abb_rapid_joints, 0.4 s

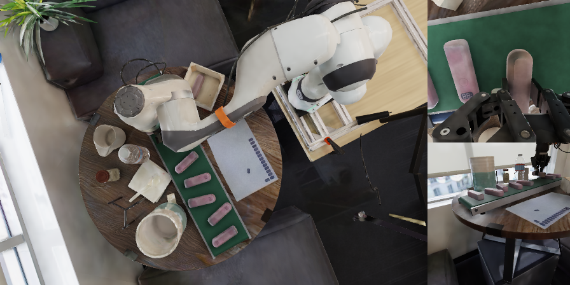R joints -1 12 -9 -99 2 113 -2, 624 -100 89, 2 0 -100, 12 99 0, 29. Camera 510 96 963, -3 -7 -100, -89 45 0
MoveAbsJ [-0.6,12.2,-9.2,-99.1,1.8,113.1,-2.4], vmax, fine, tool0;
g_MoveTo 28.5;

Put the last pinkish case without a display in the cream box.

MoveAbsJ [-3.3,-2.6,-9.6,-114.3,-0.8,112.4,-24.8], vmax, fine, tool0;
g_MoveTo 0.0;
